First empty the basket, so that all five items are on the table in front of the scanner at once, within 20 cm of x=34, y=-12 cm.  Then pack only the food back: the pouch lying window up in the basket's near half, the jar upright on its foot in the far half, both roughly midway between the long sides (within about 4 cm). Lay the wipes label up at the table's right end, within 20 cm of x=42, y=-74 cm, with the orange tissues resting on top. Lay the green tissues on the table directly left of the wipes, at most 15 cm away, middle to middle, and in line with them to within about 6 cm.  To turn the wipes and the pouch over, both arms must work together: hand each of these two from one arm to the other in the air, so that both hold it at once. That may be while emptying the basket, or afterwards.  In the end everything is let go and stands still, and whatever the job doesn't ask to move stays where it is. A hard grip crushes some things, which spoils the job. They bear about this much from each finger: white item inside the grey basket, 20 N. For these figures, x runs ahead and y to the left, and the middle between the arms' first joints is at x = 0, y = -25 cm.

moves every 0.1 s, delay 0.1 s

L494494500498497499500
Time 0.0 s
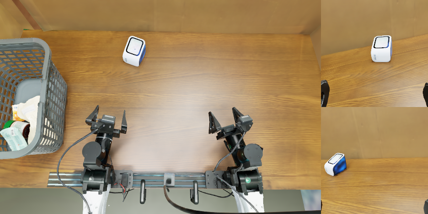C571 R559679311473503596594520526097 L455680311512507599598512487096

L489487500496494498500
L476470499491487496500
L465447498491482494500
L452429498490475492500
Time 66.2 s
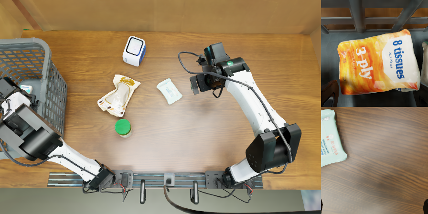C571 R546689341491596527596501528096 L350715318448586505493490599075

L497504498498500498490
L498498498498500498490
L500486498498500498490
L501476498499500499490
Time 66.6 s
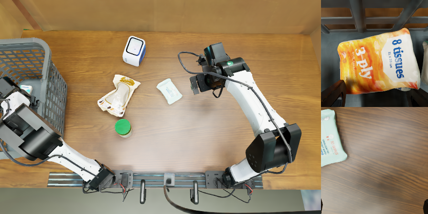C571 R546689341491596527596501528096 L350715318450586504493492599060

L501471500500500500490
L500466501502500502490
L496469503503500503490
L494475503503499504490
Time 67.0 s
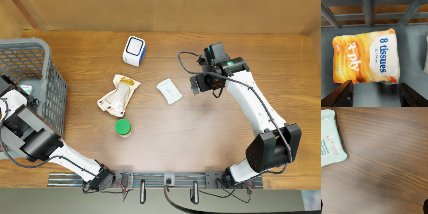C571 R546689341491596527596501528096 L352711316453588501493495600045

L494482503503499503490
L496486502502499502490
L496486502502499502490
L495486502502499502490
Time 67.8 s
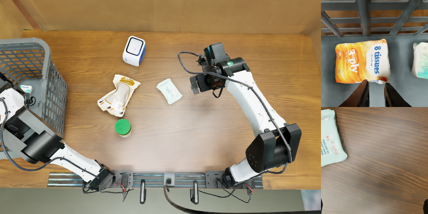C571 R546689341491596527596501528096 L351706317450587503493492599015

L500501500500500500494
L500501500500500500495
L500501500500500500495
hold
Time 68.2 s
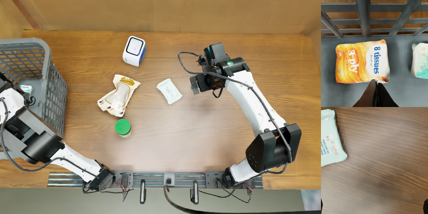C571 R546689341491596527596501528096 L351706317450587503493492599000

hold
hold
L502502498500500500540
L503502495500500501540
L505502493501501501540
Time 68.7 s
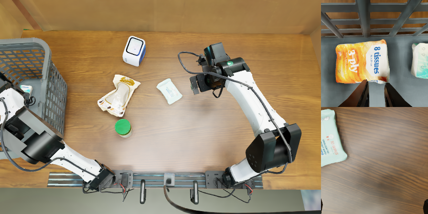C571 R546689341491596527596501528096 L351705317450586504493492599039

L508504490500501501540
L509506489499501500540
L509508488499501500529
L507512488499502500514
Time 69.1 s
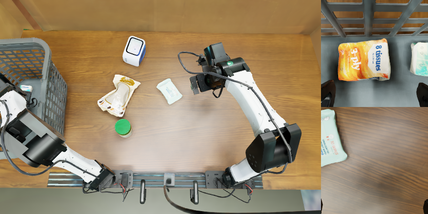C571 R546689341491596527596501528096 L352704316448585506493489599088

L505514487499502500505
L500520488
L497524491498501498500
L495526494498502497500
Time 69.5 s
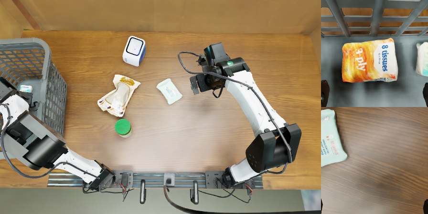C571 R546689341491596527596501528096 L352706314445583507493487599096

L495533495497502496500
L496539495496502495500
L498540495496502494500
L498536496496502495500
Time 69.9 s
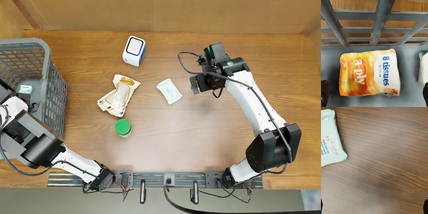C571 R546689341491596527596501528096 L348709314444582507493487599096

L497534496497502495500
L499529496497502495500
L501524496497502495500
L502519498498502496500
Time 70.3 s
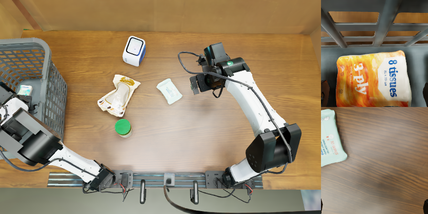C571 R546689341491596527596501528096 L347713314445583506493488599096

L502518498498502497500
L502518498498502497500
L502518498498502496500
L503517497498501496500
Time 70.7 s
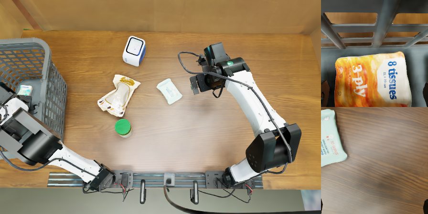C571 R546689341491596527596501528096 L347715314445584506494489599096

L502511498
L502505499
L501502499
L501502499
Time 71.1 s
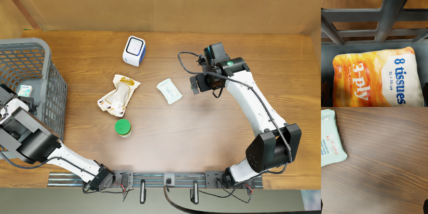C571 R546689341491596527596501528096 L347717313447585506495490599096

L501502499
L501502499
L501502499
L501502499
L501502499
L501502499
L501502499
L502502499
L502503499500500499495
L502503498500500499495
L502503499500500499490
L502503499500500500490
L502502500500500500490
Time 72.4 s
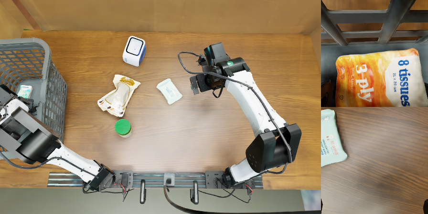C571 R546689341491596527596501528096 L347718313447584505494490599086

L503502502500501499490
L503501502500501499490
L503501503501501499490
L503495503501501499490
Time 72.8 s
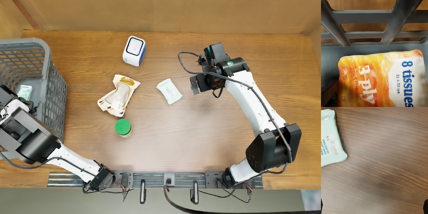C571 R546689341491596527596501528096 L347718312446584505494491599072

L504489502500501499490
L506478502501501499490
L507466502501500500495
L504459503502500502495
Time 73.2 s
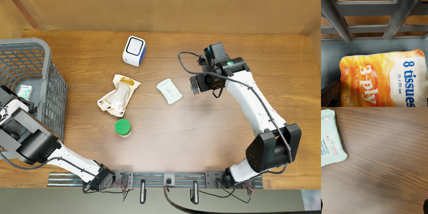C571 R546689341491596527596501528096 L349718311449586504494492600069

L498453506503499505495
L492454509504499508505
L488457511505499510500
L488462510505499510500
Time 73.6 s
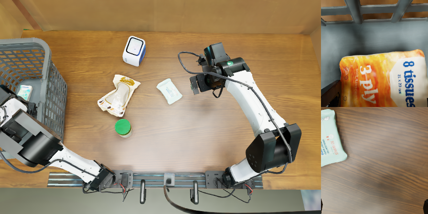C571 R546689341491596527596501528096 L353715310454589502494495600069

L489466509504499509500
L489466508504499509500
L489466508504499509500
L489470507503499508500
